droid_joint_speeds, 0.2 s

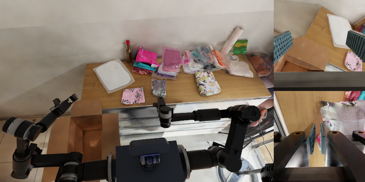R joints 25 66 -113 62 95 4, 459 -152 351, 79 -10 -60, 60 -8 80, 9. L joints -71 7 -113 79 -107 119, 380 419 583, 77 -1 -63, 31 -87 38, 84. Camera -86 49 1345, 54 -3 -84, -9 -100 -2

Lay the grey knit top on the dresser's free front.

[0.00, 0.04, -0.01, 0.00, 0.02, 0.04, 1.00, 0.00, 0.00, 0.00, 0.00, 0.00, 0.00, 0.00]
